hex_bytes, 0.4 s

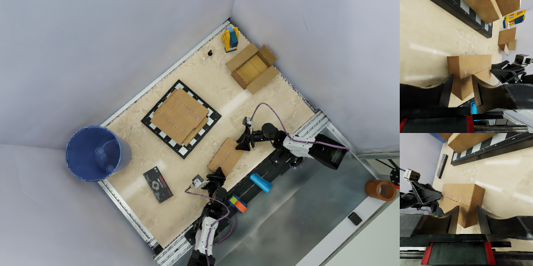R 202 1296 81, -92 38 -9, 21 69 69, 48. L 87 1298 -63, -13 55 82, 45 -70 55, 48. Camera 1353, 0 99 11, 100 0 0

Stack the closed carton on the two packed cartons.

90175A7AE78077B8987088CF8E676784671D8B7720
